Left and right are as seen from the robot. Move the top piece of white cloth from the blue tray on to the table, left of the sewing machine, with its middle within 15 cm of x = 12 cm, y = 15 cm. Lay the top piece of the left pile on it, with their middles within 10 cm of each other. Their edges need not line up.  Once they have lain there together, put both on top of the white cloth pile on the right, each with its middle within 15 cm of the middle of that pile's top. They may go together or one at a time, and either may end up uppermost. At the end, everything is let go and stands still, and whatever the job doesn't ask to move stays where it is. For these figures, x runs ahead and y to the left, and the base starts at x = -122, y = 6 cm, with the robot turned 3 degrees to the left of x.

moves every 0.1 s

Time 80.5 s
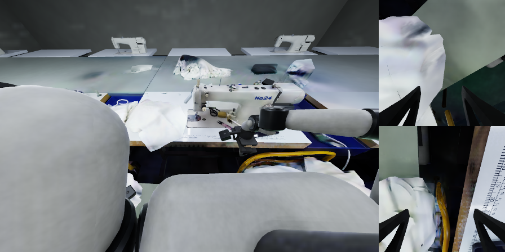C547 R560615322500600499498501600089e615527270 L427646262499599516576511436055e416514240

L491541506503505512500
L497528502501503507500
L502511497502500505500e503514487
R500502500e500517489 L498514489500499504500e505516483
R501504500e500519488 L495516495502499507500e507518482
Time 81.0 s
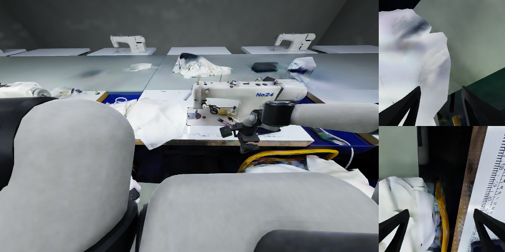C547 R559607317500600500497500600089e615523263 L425648256491598518572519433055e413519240

R501504499 L494521504502501505500e506524486
R502502498 L498516505505500507500e508520481
R499498499 L498516505504500506500e508521480
R499496501 L500517504504499505500e508522479
R500497500 L500516506504499504500e507521482
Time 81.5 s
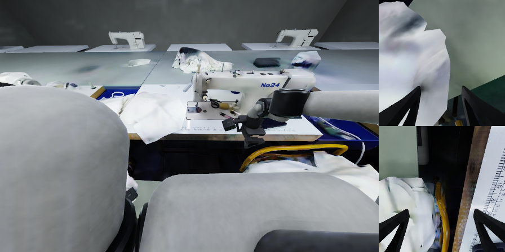C546 R558598322501600499497501600089e614518266 L423643260487597520571523433055e414515239

R500497499 L500513506503499503500e504517488
R499496499 L500509503
R499496499 L499505504
R499494499 L499501503
R500493500 L499499502
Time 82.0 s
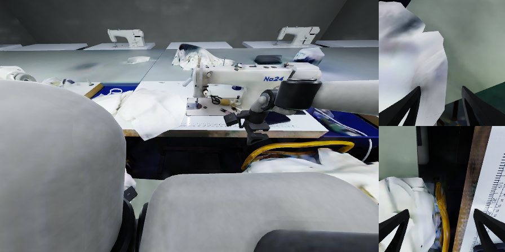C547 R562595320501600499498501600089e617518262 L427643260485597520571525434055e419515236

R500495499 L500499502
R500498499 L500499502
hold
hold
hold
hold
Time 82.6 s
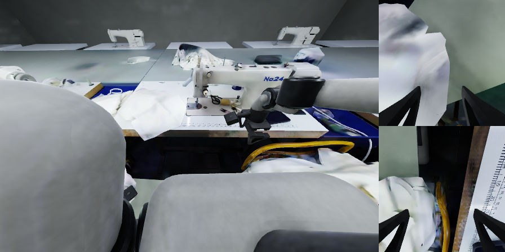C547 R562593320501600499498501600089e617517261 L427642261484596521571526434055e419515236

L500501500500500500460
L500501500500500500460
L500501500500500500460
L500501500500500500478
L500501500500500500492
